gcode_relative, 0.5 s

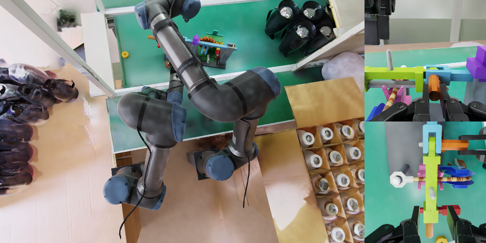R 723 -109 221, -1 7 -100, -96 29 3, 36. L 645 -172 157, 95 -28 -13, -28 -96 3, 15. Camera 140 -14 994, 13 -11 -99, -18 -98 8

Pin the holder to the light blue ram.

T1 G91 G1 X0.0 Y0.0 Z0.0 A0.0 B0.0 C0.0 S36.1
T2 G91 G1 X0.1 Y-0.2 Z-0.2 A26.5 B-7.8 C-2.0 S0.0
